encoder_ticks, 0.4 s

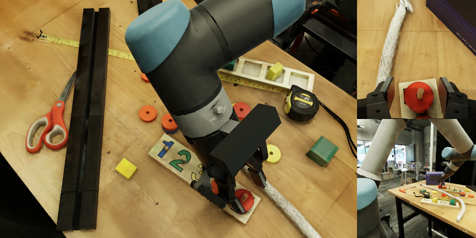R joints -194 -61 95 -110 -54 -112, 630 134 73, -5 62 -79, 100 7 -1, 46. Camera 780 149 538, -30 -35 -89, -75 67 -1
-155,1352,3127,799,1432,776,46

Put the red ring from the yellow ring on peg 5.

-165,1334,3132,814,1430,764,46
